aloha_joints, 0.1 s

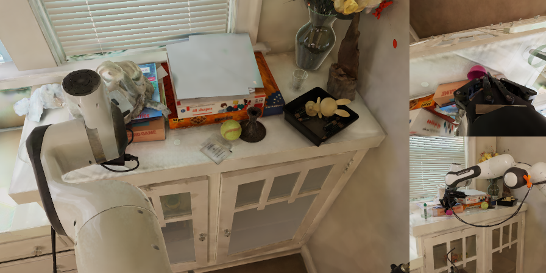R joints 9 44 -13 -62 11 124 22, 839 25 45, 31 3 -95, 39 91 15, 6. Camera 236 -7 757, 57 -26 -78, -42 -91 0
[0.161, 0.773, -0.219, -1.090, 0.193, 2.170, 0.377, 0.07]

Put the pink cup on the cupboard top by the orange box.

[0.159, 0.796, -0.216, -1.084, 0.198, 2.209, 0.378, 0.00]
